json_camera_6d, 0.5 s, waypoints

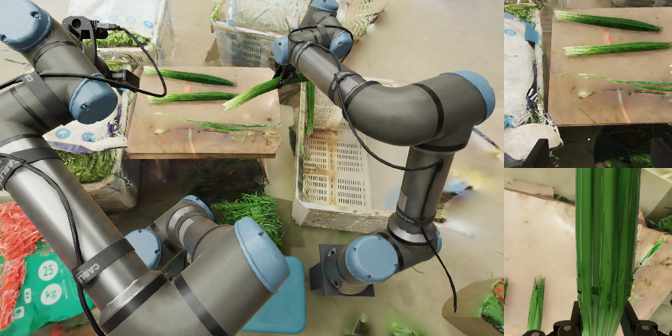R 96 -326 1051, -39 53 76, 31 85 -43, 36. L -347 -205 714, -1 1 100, 100 1 1, 88. Camera 956, 2 -46 -89
{"right": {"position": [0.096, -0.326, 1.051], "rotation": [0.869, -0.065, 0.491, 0.309, 0.846, -0.435], "gripper": 0.036}, "left": {"position": [-0.347, -0.205, 0.714], "rotation": [0.006, -1.000, 0.008, 1.000, 0.006, 0.009], "gripper": 0.088}}

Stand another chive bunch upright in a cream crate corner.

{"right": {"position": [0.304, -0.369, 1.029], "rotation": [0.853, -0.358, 0.380, 0.498, 0.775, -0.389], "gripper": 0.036}, "left": {"position": [-0.347, -0.205, 0.714], "rotation": [0.006, -1.000, 0.008, 1.000, 0.006, 0.009], "gripper": 0.088}}
